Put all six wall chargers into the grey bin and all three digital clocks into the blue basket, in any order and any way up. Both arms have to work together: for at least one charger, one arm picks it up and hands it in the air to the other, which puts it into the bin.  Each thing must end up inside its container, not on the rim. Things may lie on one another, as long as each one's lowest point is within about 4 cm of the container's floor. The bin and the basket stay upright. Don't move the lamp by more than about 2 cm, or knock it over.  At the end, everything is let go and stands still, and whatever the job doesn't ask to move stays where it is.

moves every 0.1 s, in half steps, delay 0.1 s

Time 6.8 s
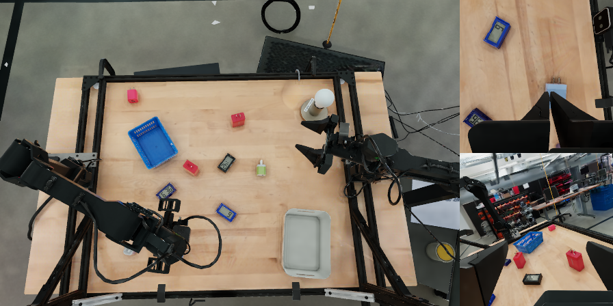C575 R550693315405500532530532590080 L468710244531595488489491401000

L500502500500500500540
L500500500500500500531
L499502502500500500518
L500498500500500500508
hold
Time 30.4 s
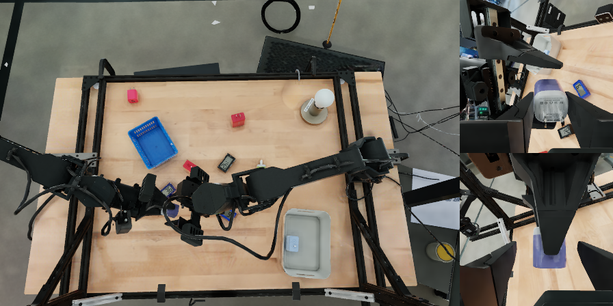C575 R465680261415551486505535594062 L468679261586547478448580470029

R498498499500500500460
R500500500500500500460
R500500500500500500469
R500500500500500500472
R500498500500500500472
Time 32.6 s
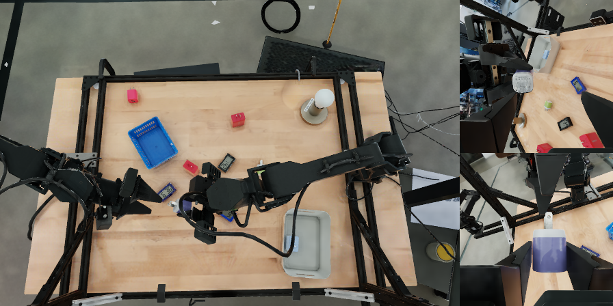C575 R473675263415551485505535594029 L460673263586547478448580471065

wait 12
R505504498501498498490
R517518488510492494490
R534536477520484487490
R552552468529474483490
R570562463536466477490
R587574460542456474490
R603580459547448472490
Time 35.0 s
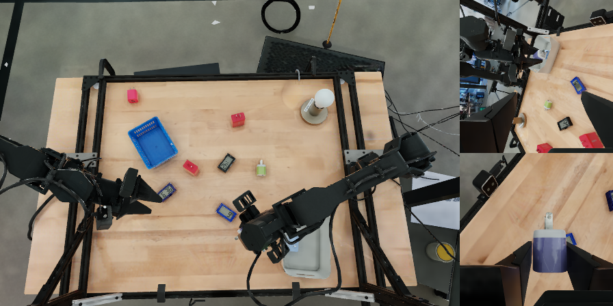C575 R516705249459590483439487578029 L460673263585547478448580471065

R636556509538432468490
R628544516531434469490
R615536524526440470490
R599526525521446475490
R581520522517456479490
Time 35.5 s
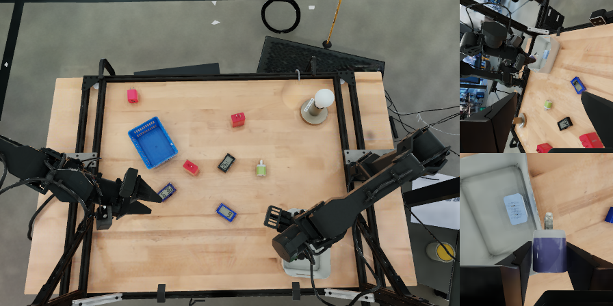C575 R548715252492600496404493528029 L460673263585547478448580471065

R558512518512468484490
R535508511507482490490
R515502505502494496490
hold
hold
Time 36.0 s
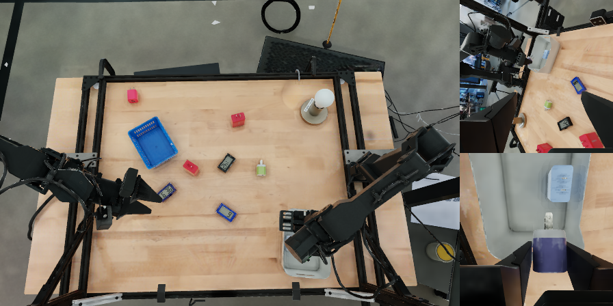C575 R558717256502600502400501509029 L460673263586547478448580471065

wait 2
R496524503
R493550505
R494568504
R497572501
R500576500
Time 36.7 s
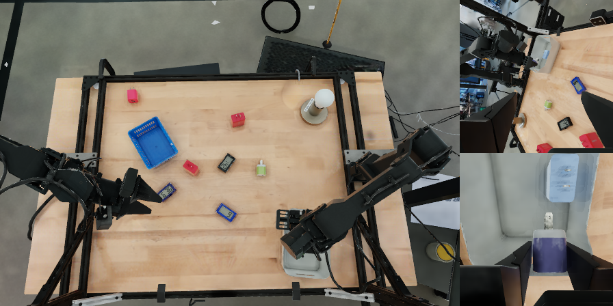C575 R557725256501600502400501510029 L460673263586547478448580471065

R503552499
R500530500
R500522500
R502516501501500498514
R500506500500500500510
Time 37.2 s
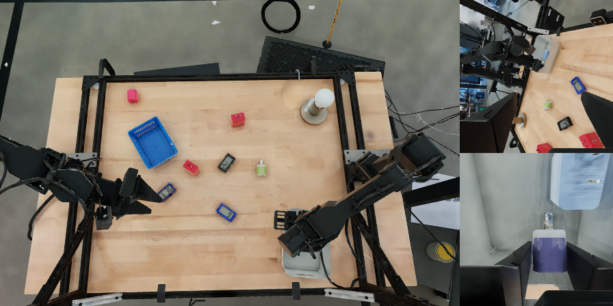C575 R557737257502600502400501509029 L460673263586547478448580471065

R500500500500500500508
hold
hold
hold
R500458500
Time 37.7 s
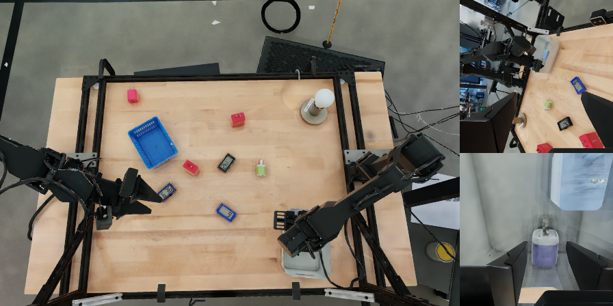C575 R557738257502600502400501509038 L460673263586547478448580471065

R500416500
R498394499500500500529
R502396501501500498529
R500438500500500500518
R500480500
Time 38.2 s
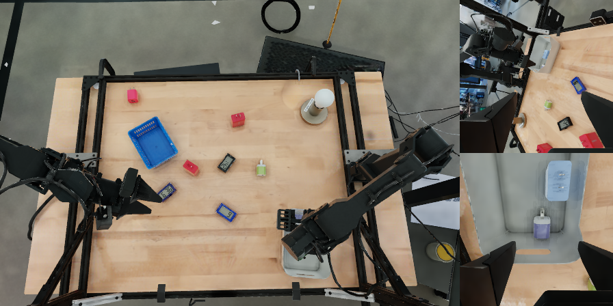C575 R557720256502600502400502510063 L460673263586547478448580471065

hold
hold
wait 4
L504504504
L510508516505498503500
L520520532513494509500
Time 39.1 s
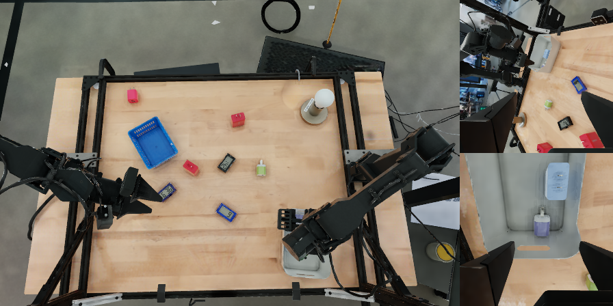C575 R557717256502600502400502510066 L460673264586547479449580470065

L529528550522492515500
L535538569526488520500
L535546587528488525500
L532552603530488530500
L526560618529488537500
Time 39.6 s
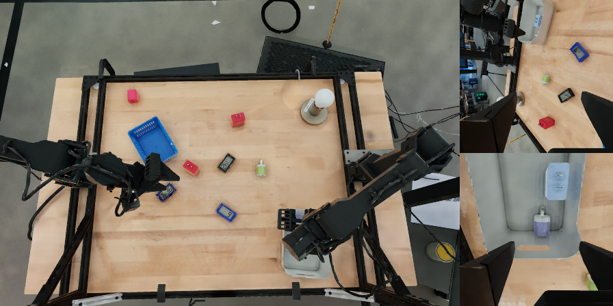C575 R557717256502600502400502510066 L468682280578562497438576481065

L517566633526488542500
L504570645520490546500
L485574651515492547500
L469576652506492547500
L451576650499492547500
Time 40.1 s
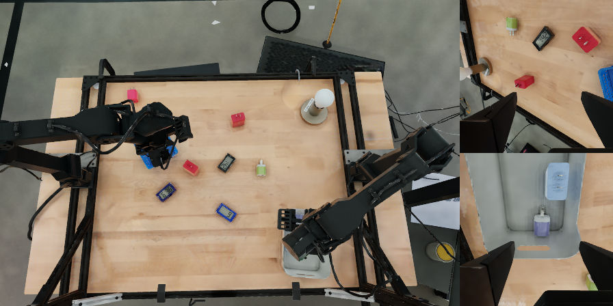C575 R557717256502600502400502510066 L470697312553584515417555486065

L433574645491494545500
L417574635484496541500
L407572621476496535500
L399568606472496529500
L396560589471496522500
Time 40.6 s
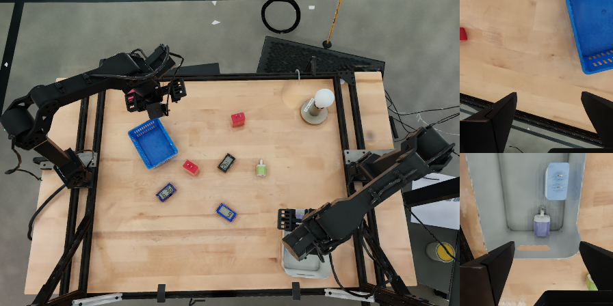C575 R557717256502600502400502510066 L449717350516599506404517477065

L397556574471496514500
L400550558471496510500
L409542544472496506500
L422536531477496502500
L437530520480496499500
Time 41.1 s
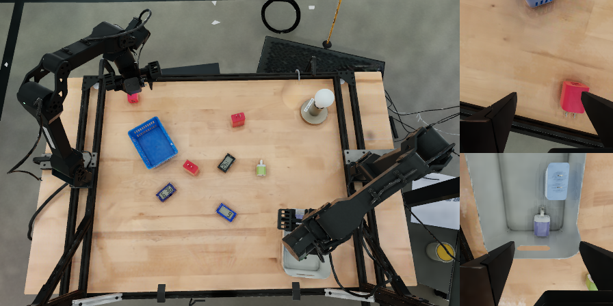C575 R557717256502600502400502510066 L425730366506598482404501471065

L454520513486498497500
L473512509492498498500
L490504502
hold
hold
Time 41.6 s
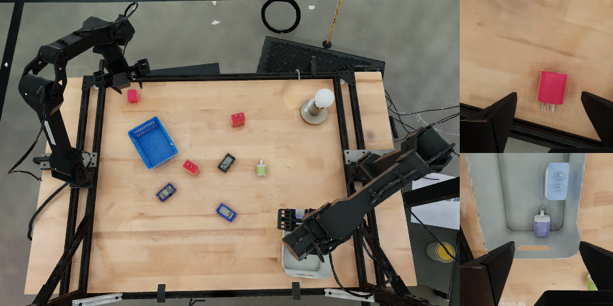C575 R557717256502600502400502510066 L417734368508596474405500470065

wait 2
R496500504 L498514499499508502492
R490500506 L496524500500514500492
R490500506 L496524500500514500495
R489500508 L496524498500514500500
R488500510 L496526498500516500500
R490500506 L495524497500514500500
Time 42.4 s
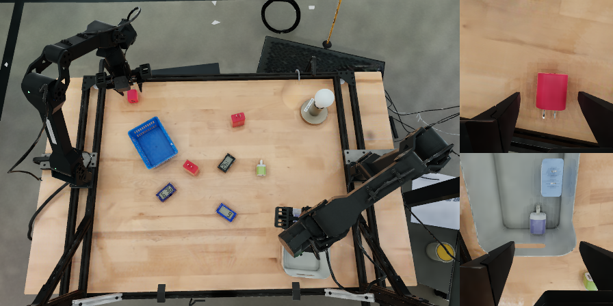C575 R555717258502600502400502510066 L416739368505596473402500479058

R489500508 L497522496500508500500
R486500511 L500522496
R489500508 L499516497500500500460
L500506500500500500460
L500500500500500500460
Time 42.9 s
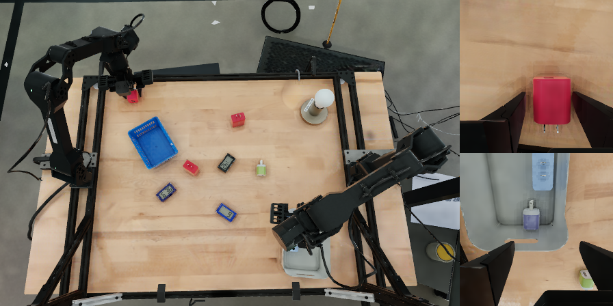C575 R552717260502600502400502510066 L416743367504596473401500485046

L500500500500500500468
L500500500500500500468
L500500500500500500468
R479484514501500507500 L500470500
R458468531505500513500 L500440500
R447460539506500519500 L512438488499488497490
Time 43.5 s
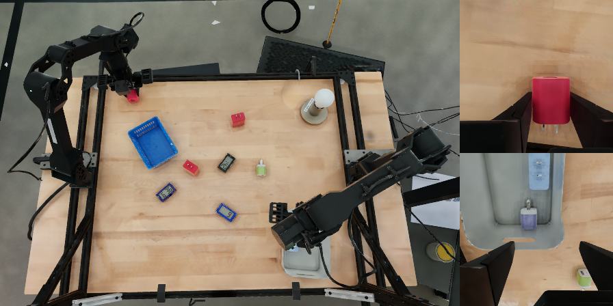C575 R551717260501600502400501510066 L416742367504596473401500485033

R451462536507500521500 L525454477496478496490
R448460537506500523500 L536454464490468493490
R445456540506502523500 L541448462491464491490
R441456542506502523500 L543442459490462488490
R442456541507500521500 L542444456490462488490
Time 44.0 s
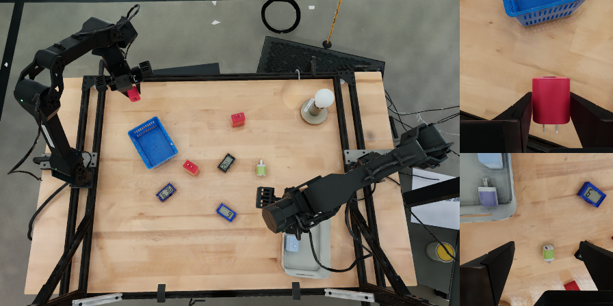C575 R536706271481598508402481510066 L423726360515594470407503462033

R442456541507500521500 L544444457489462490490
R444456541506500523500 L543444459491462491490
R443456543506500523500 L543444459491462491490
R443456543507500521500 L543444459491462491490
R442454541507500521500 L543444459489462490490
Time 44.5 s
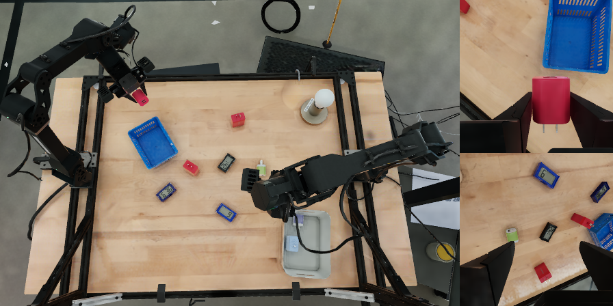C575 R522695282463592514408462508066 L433712350532590470425505434033

R442456541506502523500 L543442459490462488490
R442454541506502523500 L541442458492462489490
R444456541506502523500 L543444459491462491490
R442456541507500521500 L543444459489462490490
R443456543507500521500 L543444459489462490490
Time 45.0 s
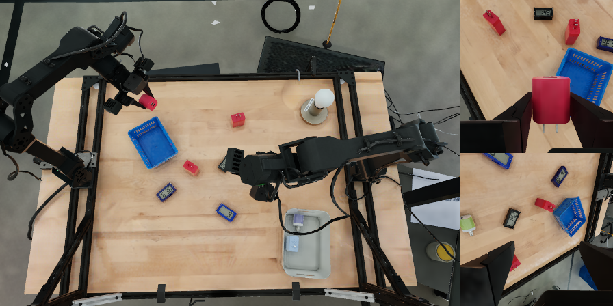C575 R507684292446582519417444506066 L444698339548585477451503413033

R443456543507500521500 L543444459489462490490
R444456541506502523500 L540444460491462491490
R444454541506502523500 L540444460492462489490
R442456541506500523500 L542444460491462491490
R442456541509500522500 L542444460489462490490
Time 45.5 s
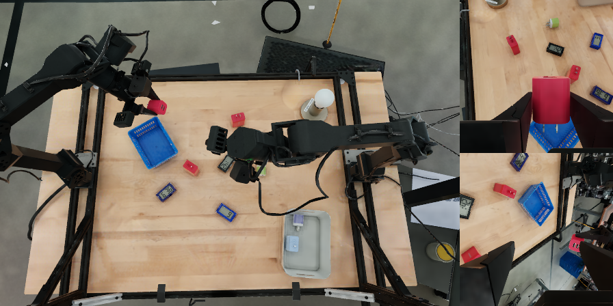C575 R494675302433571524428431504066 L454685330559580487479499402033

R444456541507500521500 L542442460491462491490
R445454540507500521500 L542444460491460491490
R444454541506502523500 L542442460492462489490
R455464533506502519500 L531454469491468491490
R466476523505500513500 L523464476495478493490
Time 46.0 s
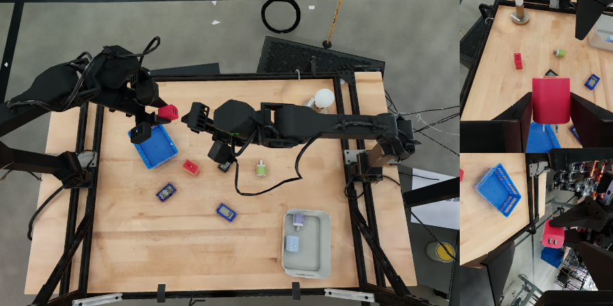C575 R479663313420553529444417499066 L465671319567575503515491401033

R483488512502500505500 L512482490497488496490
R494496504 L504494497
hold
hold
hold
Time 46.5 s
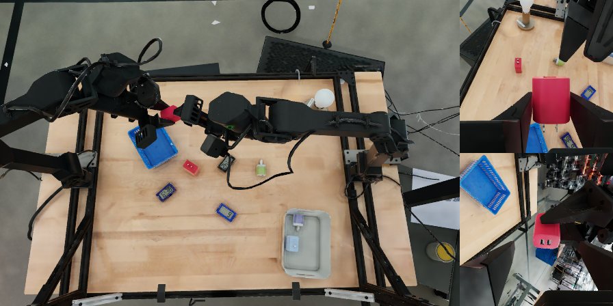C575 R475661316419550530447415498066 L467668317568573507522489403033

hold
R489504504
R479510505
R475510510
R483506507
R484506505
R479510507
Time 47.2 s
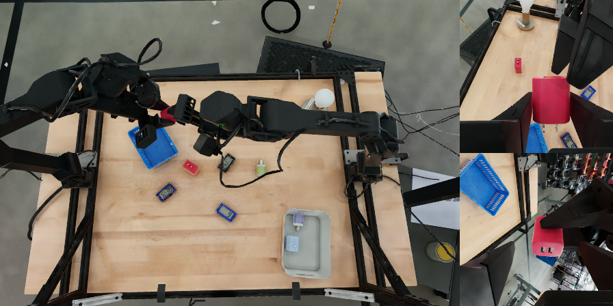C575 R471663317419550530447415498066 L467667317568573507522489403033

R475514510
R486508506
R487506505
R482506505
R487506505499498502460
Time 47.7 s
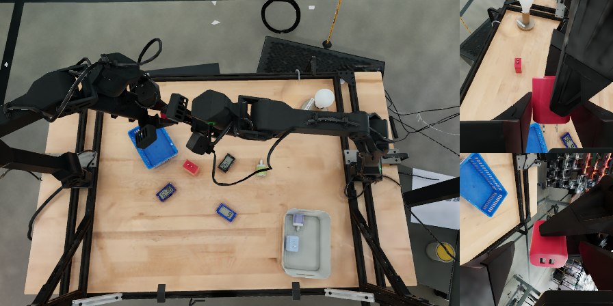C575 R466666319419550530447415498066 L467668317568573507522489403033

R496504503500498500460
R500502500500500500460
R500496500499500502465
R502498501500500500466
R500500500500500500466
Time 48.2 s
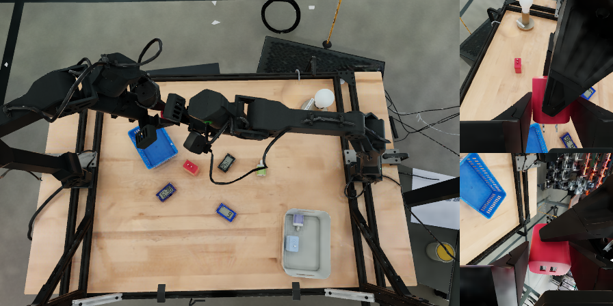C575 R465667319418550529448415498035 L468667317568573507522489403033

hold
L500500500500500500526
L500500500500500500526
L500500500500500500522
L500500500500500500505
hold
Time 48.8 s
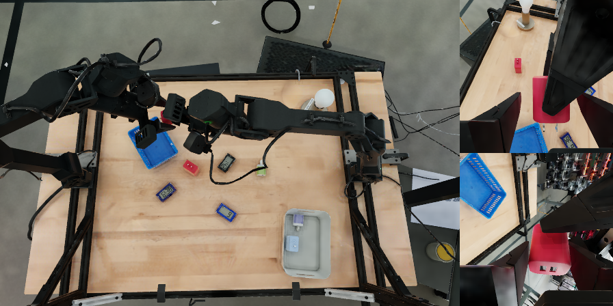C575 R465667319418550529447415498035 L467667317568573507522489403056

hold
hold
R523484494 L481480497500500500513
R545470486 L462460495500500500513
R567454477 L442438491500502500508
R578446474 L433430491
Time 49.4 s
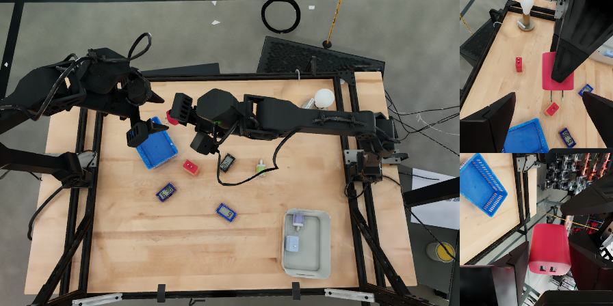C575 R469664318418550529447415498035 L464663317568573507522489403068

R548468484 L455456496
R517490493 L486486497
hold
hold
hold
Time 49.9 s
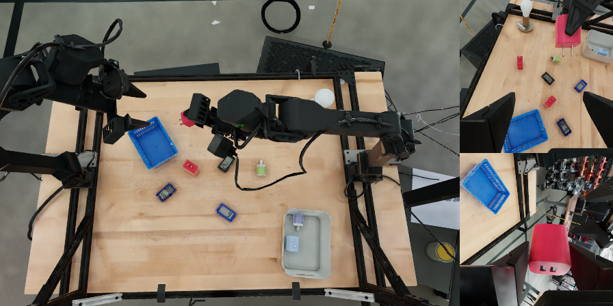C575 R479657314418550529448415498035 L455654315568573506521489403069

R500512482501494494490
R507548436506478479490
R522594375511454461490
R552638318515432443490
R596660288519416429490
